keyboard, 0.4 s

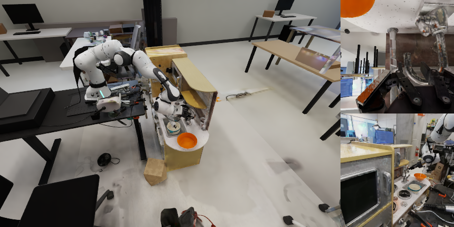R 173 842 904, 78 55 28, -34 1 94, 43. Camera 999, 0 67 74, 100 0 0

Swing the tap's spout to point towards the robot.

> d12 f10 w4
